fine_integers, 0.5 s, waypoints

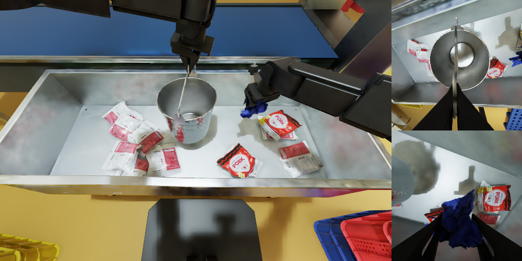R 601 -199 230, 11 4 -99, 30 -95 0, 56. L 601 50 386, 2 14 -99, -20 -97 -15, 3. Base. Camera 217 25 682, 50 1 -87, 1 -100 -1
60061,-19874,22953,-30781,-4788,-1831,5616,60141,4975,38552,-29791,3114,-139,306,0,0,0

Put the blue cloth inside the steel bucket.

58443,-23927,27151,-29934,-8072,-1461,1622,60233,3686,34884,-29886,2856,-18,0,0,0,0
